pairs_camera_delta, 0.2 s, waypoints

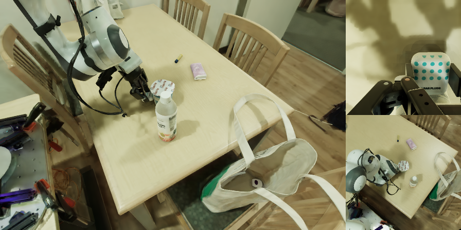R -108 -80 742, 34 61 72, 7 -78 62, 44. Camera 556, 0 -63 -78

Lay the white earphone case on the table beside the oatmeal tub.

position x=-4 y=-4 z=+1 rotation rx=+0.0 ry=+0.5 rz=+2.8 grip=-40
